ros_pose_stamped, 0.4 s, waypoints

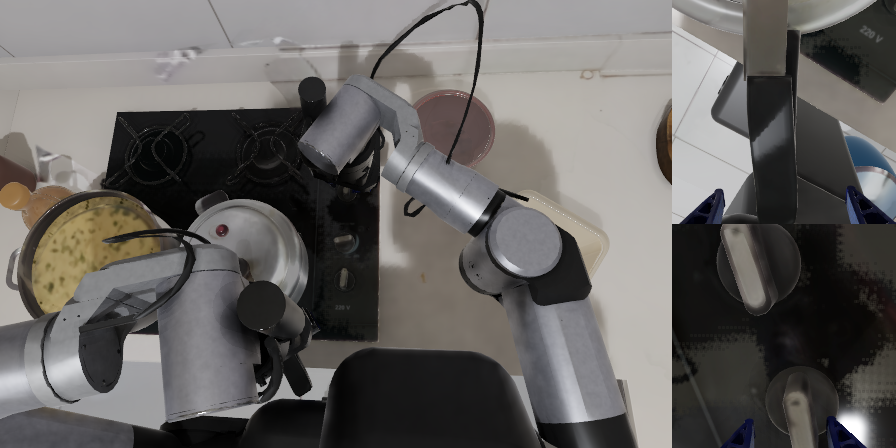R 450 83 41, 12 9 -99, -26 -96 -12, 36. L 147 143 237, -1 3 -100, 54 -84 -3, 61. Camera 149 3 863, 26 11 -96, 3 -99 -10
right_pose: {position: {x: 0.4495, y: 0.0833, z: 0.0413}, orientation: {x: -0.988, y: 0.137, z: -0.056, w: 0.053}}
right_gripper: {position: 0.0355}
left_pose: {position: {x: 0.1469, y: 0.1428, z: 0.2374}, orientation: {x: -0.960, y: -0.279, z: 0.003, w: 0.015}}
left_gripper: {position: 0.0605}

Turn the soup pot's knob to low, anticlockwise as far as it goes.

right_pose: {position: {x: 0.4278, y: 0.0799, z: 0.0724}, orientation: {x: -0.969, y: 0.235, z: -0.042, w: 0.058}}
right_gripper: {position: 0.0357}
left_pose: {position: {x: 0.1468, y: 0.1428, z: 0.2374}, orientation: {x: -0.960, y: -0.279, z: 0.003, w: 0.016}}
left_gripper: {position: 0.0598}
